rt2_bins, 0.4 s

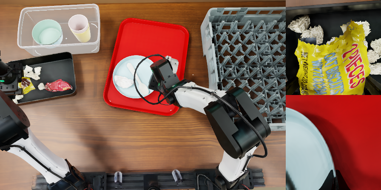R 381 -45 23, 53 16 -83, -21 -92 -32, 3. L 352 472 75, 4 1 -100, 99 9 4, 65. Camera 17 27 914, 32 -1 -95, -3 -100 0

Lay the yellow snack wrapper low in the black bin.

0 128 128 128 128 128 128 255 128 126 117 128 127 128 83
